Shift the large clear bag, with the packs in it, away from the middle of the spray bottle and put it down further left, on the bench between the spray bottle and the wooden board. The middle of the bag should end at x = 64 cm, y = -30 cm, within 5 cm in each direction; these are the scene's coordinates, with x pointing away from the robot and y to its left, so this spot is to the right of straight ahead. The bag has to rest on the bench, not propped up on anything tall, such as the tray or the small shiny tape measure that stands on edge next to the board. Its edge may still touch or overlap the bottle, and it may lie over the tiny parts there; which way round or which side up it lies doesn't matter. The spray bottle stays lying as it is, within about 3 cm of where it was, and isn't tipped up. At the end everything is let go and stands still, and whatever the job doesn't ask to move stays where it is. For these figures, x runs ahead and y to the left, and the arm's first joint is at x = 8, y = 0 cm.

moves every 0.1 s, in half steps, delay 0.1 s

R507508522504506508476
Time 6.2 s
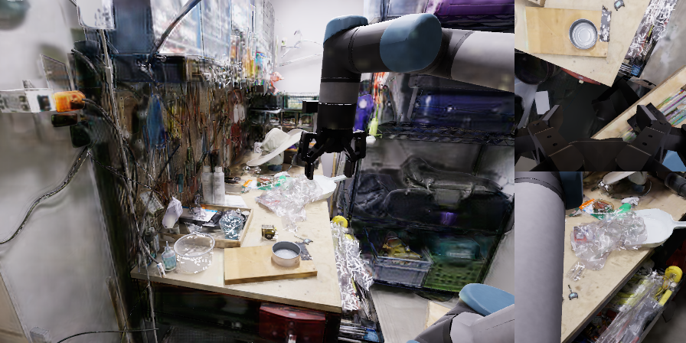C519 R540551384500600499598500520085

R514516545507514514476
R527530585513526528476
R537542621517536537490
R548552648522544545484
R552558666524550551500
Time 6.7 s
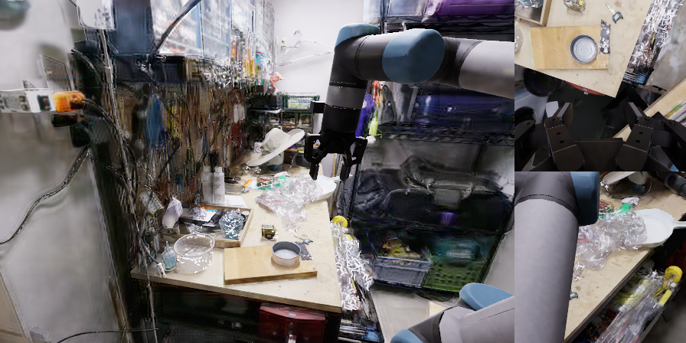C519 R543554392490599504599509511062

R559562678526552555500
R561562682528554555500
R563564684528554557500
R563562684528556557500
R563564684528556557500
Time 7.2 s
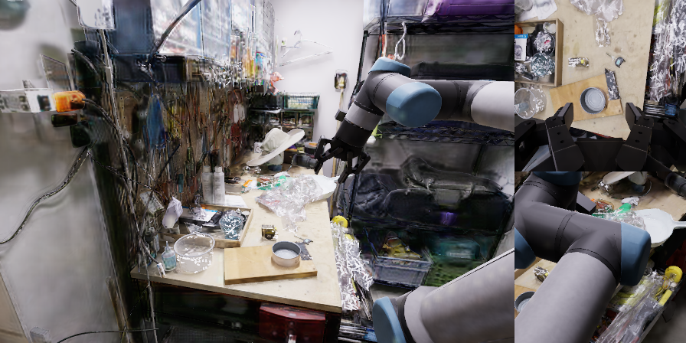C519 R550562419467591523592537488061

R563564684528556557500
R563564684528556557500
R565564684526554557500
R561562674526552555500
R558560664524550553500
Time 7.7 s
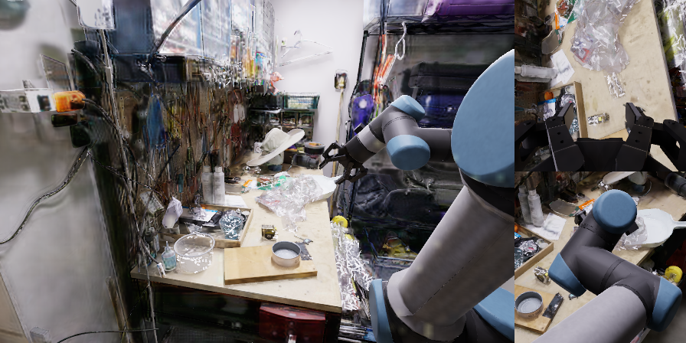C519 R559571448453574548571564471061

R549552636520542545500
R540544611515534537500
R527532571511522526500
R518522541507514518500
R509516522502508510500
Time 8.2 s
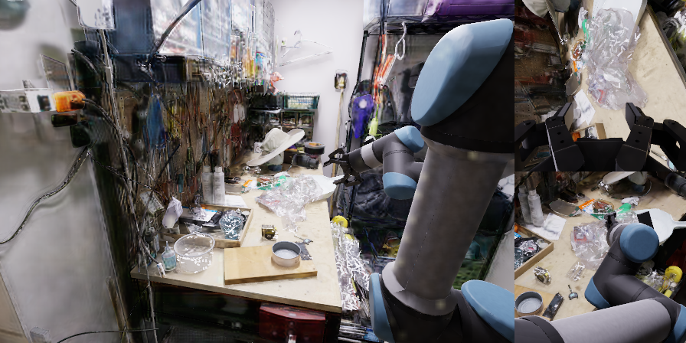C519 R566577468450557565549581467061

R504510508500504506500
R502508502
R502508500
R502506498
R502506498
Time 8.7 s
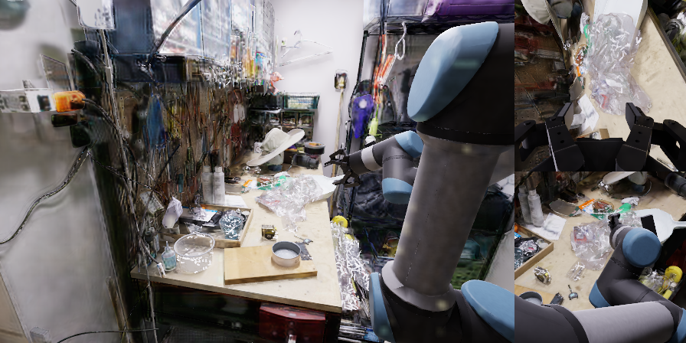C519 R567578470450554567545583467061

hold
hold
hold
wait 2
R505514520506500506500
R513532538511502514500
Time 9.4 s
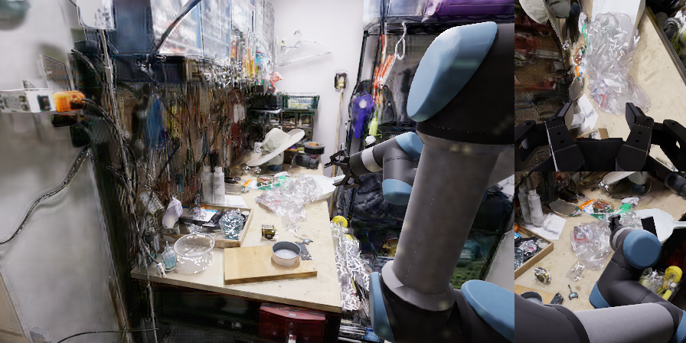C519 R567579470450554567545583466061

R525558567519504525500
R533582589525504535500
R540598605530506541500
R542608612532506545500
R542608610532504545500
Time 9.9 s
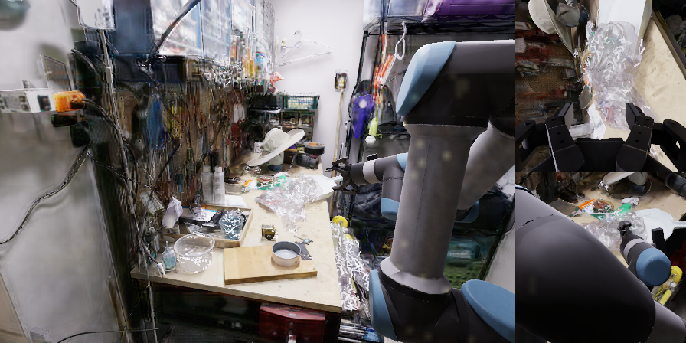C519 R572590482444538574530592475061

R540606609532504545500
R526596603527504537500
R514586598523502533500
R490566592517502523500
R469548589511500516500
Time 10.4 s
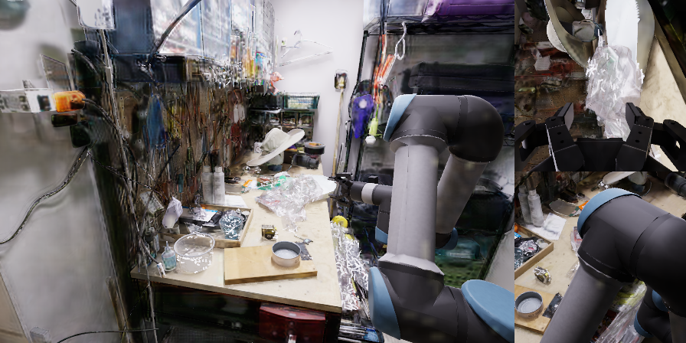C519 R577602497441517579512599488061

R455532584506500510500
R447522580
R447514572
R449512566
R456508556
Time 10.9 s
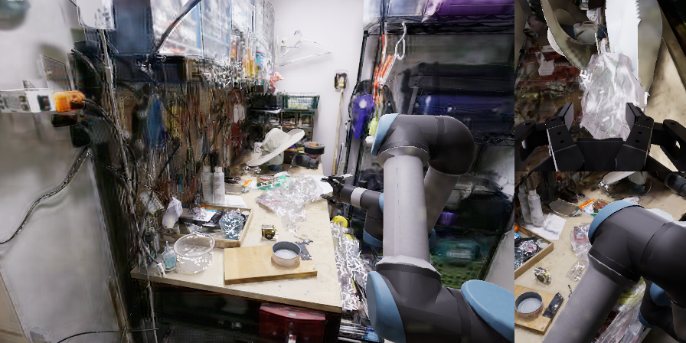C519 R571607510440511579506599491061

R462508548
R471506533
R481504521
R486502513
R492502506
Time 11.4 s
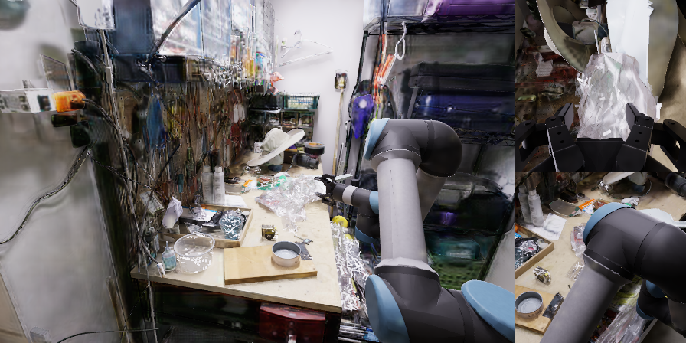C519 R567608516440511579506599491061

R494500504
R496500502
R496500502
hold
hold
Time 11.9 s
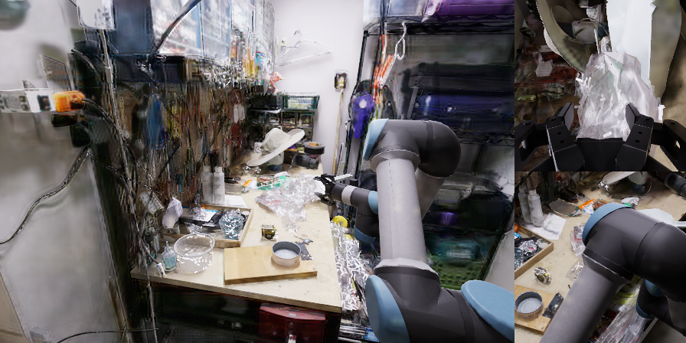C519 R566608517440511579506599491061

hold
hold
hold
R500500498500500498460
R500498498500500498460
R500498498500500500460
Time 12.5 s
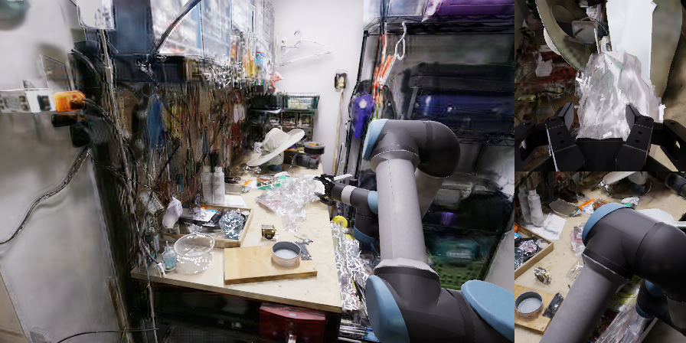C519 R566609517440511579506599491061

R500496498
R500492500502500500460
R500492500502500500462
R500484500502500500473
R500476500500500500474
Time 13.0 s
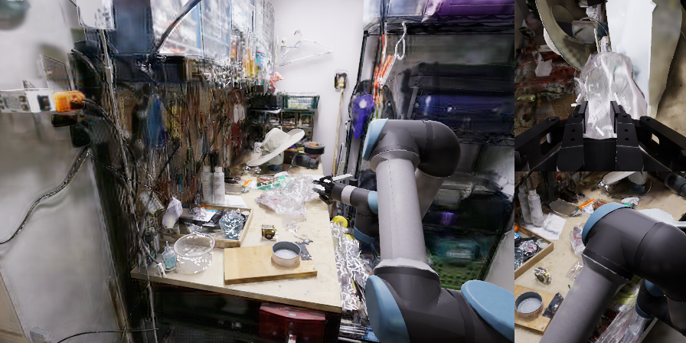C519 R566608516440511579506599491025

R500456500500500500475
R500440500500500500475
R500426492
R499416484
R499424478
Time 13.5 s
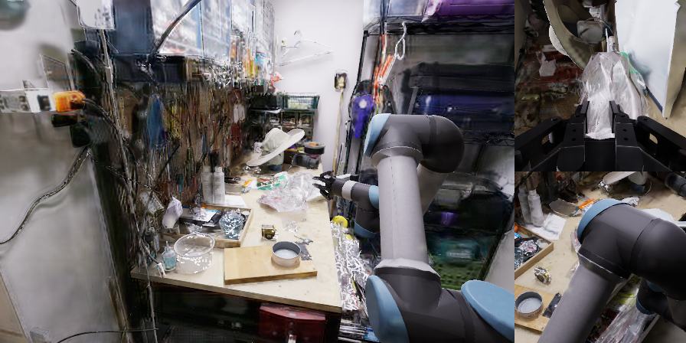C519 R565602516440511579506599491022

R499432474
R501452480
R501468486
R504480492
R504488496
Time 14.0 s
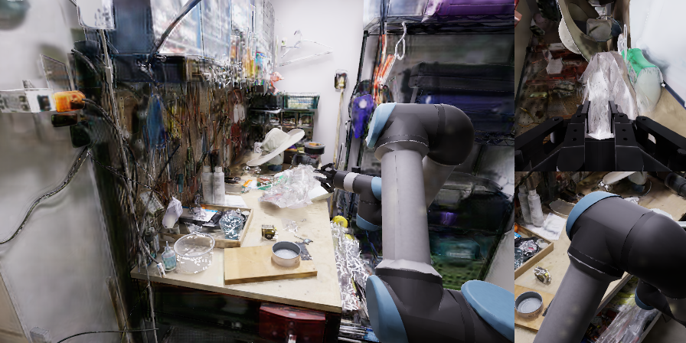C519 R565593513440511579506599491021

R504494498
hold
hold
hold
hold
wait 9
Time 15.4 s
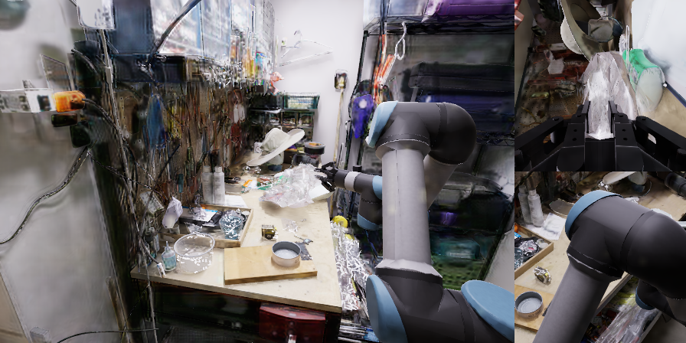C519 R566592513440511579506599492020

hold
R499500482
R501502466
R502504436500502502490
R502504410
R504504392500504502490
R503504380500506504490
R503508384502506504490
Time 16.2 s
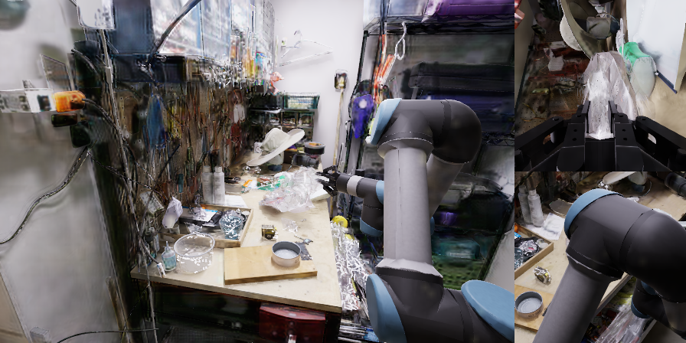C519 R566594503441510580506599491020

R504514390502504504490
R503530414
R502544436
R500558460
R501568476
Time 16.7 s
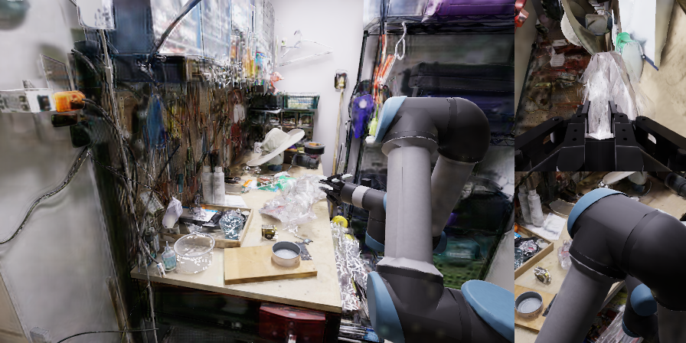C519 R566597489442509581504600492020

R501568486
R502568492
R502558496
R502550498
R502536498
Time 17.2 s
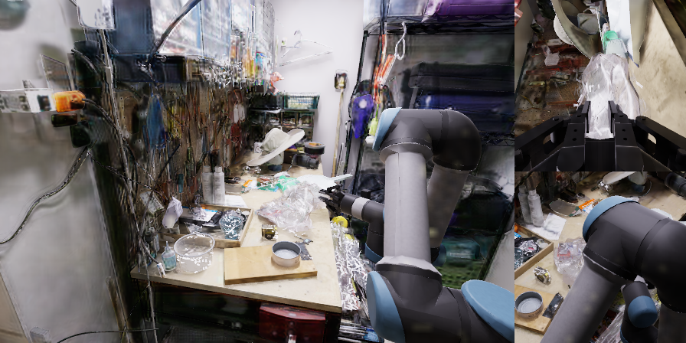C519 R566608487442508581504600492020

R502524498
R502514500
R502508500
R502504500
hold
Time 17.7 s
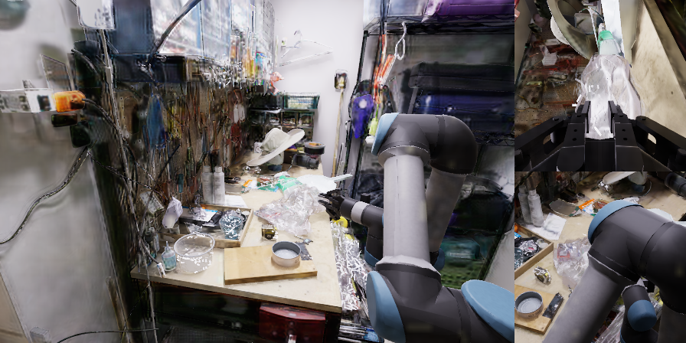C519 R566610487442508581504600493020

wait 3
R500502500498502500540
R500500500498502500540
R500500500498502500540
R500496500500500500540
R509496484500500500538
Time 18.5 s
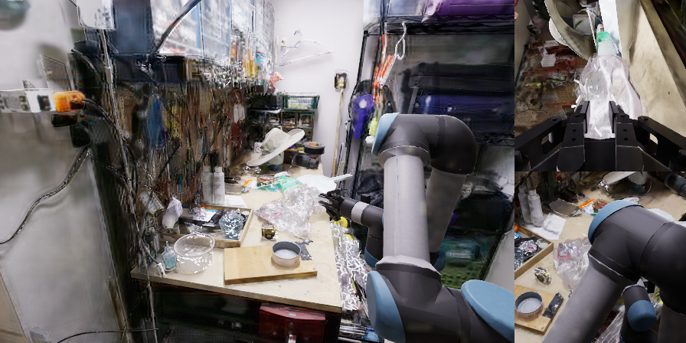C519 R566611487443509581504600491038

R519494469502500500523
R538490442502500498508
R553484420
R561460412494498492500
R561438412485498487500
